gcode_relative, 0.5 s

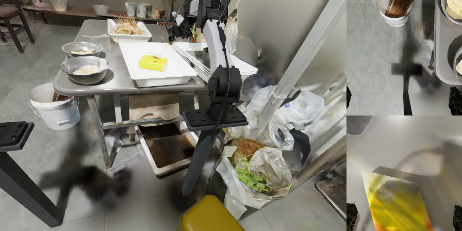R 672 -355 74, 70 12 -70, 32 -94 15, 94. L 271 358 312, 45 0 -90, 2 -100 1, 94. Camera -334 -31 342, 71 -28 -64, -26 -96 13

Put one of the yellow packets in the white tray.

T1 G91 G1 X-0.3 Y0.0 Z-0.4
